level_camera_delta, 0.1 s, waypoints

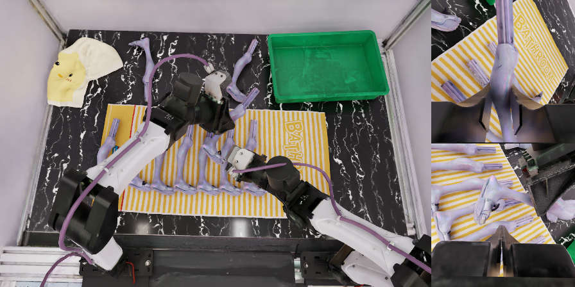R 50 778 218, -74 35 58, 49 -32 81, 0. L 42 781 315, 76 57 32, 62 -48 -62, 26. Camera 911, 1 95 31, 100 -1 0

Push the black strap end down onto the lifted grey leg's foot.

R496476509508502506500 L500500500499499501474
